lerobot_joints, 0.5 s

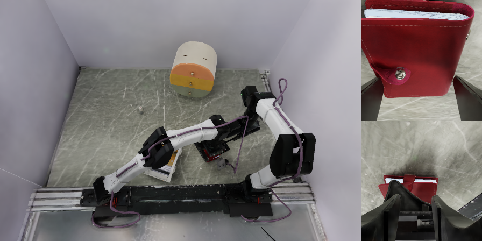R joints 3 88 67 -70 0 69, 242 -259 109, -1 0 -100, -91 -42 1, 37. L joints -67 147 135 -77 0 88, 225 -138 30, 0 -2 -100, -42 91 -1, 73. Camera -175 35 938, 51 -5 -86, -3 -100 4
{"right_j1.pos": 3.3, "right_j2.pos": 87.9, "right_j3.pos": 66.5, "right_j4.pos": -69.7, "right_j5.pos": -0.2, "right_j6.pos": 68.7, "right_grip.pos": 40, "left_j1.pos": -67.4, "left_j2.pos": 147.0, "left_j3.pos": 135.3, "left_j4.pos": -77.4, "left_j5.pos": 0.1, "left_j6.pos": 88.3, "left_grip.pos": 79}

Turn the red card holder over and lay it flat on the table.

{"right_j1.pos": 3.4, "right_j2.pos": 87.9, "right_j3.pos": 66.6, "right_j4.pos": -70.0, "right_j5.pos": -0.1, "right_j6.pos": 68.7, "right_grip.pos": 40, "left_j1.pos": -68.0, "left_j2.pos": 147.4, "left_j3.pos": 135.4, "left_j4.pos": -78.8, "left_j5.pos": -0.7, "left_j6.pos": 87.7, "left_grip.pos": 55}
